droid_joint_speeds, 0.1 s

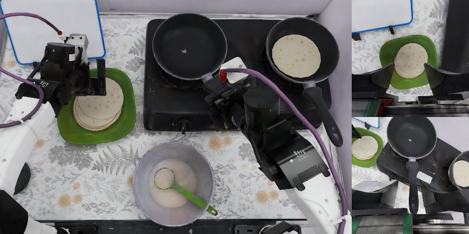R joints 26 77 73 -31 2 -5, 351 -141 247, 74 31 -59, 46 -88 11, 62. L joints -10 106 83 -32 -2 -6, 446 233 117, 58 -6 -81, -5 -100 4, 92. Camera 145 -3 852, 26 -3 -96, -1 -100 3

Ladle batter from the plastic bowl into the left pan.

[0.19, -0.14, -0.05, -0.22, 0.03, 0.02, 0.32, 0.06, -0.42, -0.26, 0.09, 0.16, 0.18, 0.00]
